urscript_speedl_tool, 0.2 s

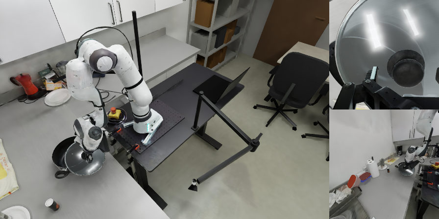R -501 1060 621, -44 88 15, 35 33 -88, 84. Camera 1187, 0 72 69, 100 0 0

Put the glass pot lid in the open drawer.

speedl(in_tool([0.000, 0.000, 0.000, 0.00, 0.00, 0.00]), a=5)
rq_move(1)
